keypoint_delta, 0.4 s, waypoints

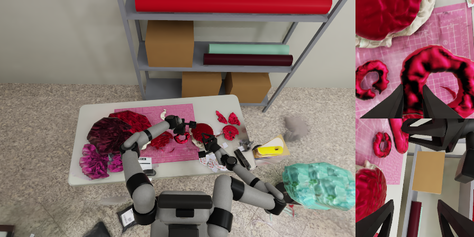R 165 1184 527, -58 24 78, -14 -97 20, 53. L 35 1230 577, 26 96 -10, -10 -7 -99, 21. Camera 1344, 0 87 49, 100 0 0

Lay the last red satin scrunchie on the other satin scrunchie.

R457498493473495482472484475 L479456516509497508504497484
